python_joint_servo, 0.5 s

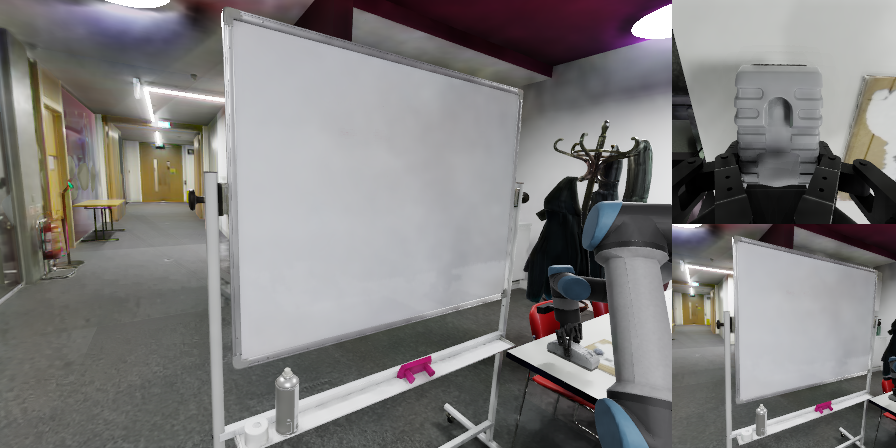R joints -232 -55 93 -120 -102 -52, 445 -441 66, -24 -2 -97, 1 -100 2, 52. Camera -25 797 639, 87 -48 -14, -48 -88 3
arm.servo_j([-4.057, -0.966, 1.618, -2.090, -1.774, -0.910])
arm.gripper.move(0.052)

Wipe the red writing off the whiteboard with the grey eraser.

arm.servo_j([-4.058, -0.950, 1.625, -2.071, -1.791, -0.900])
arm.gripper.move(0.012)
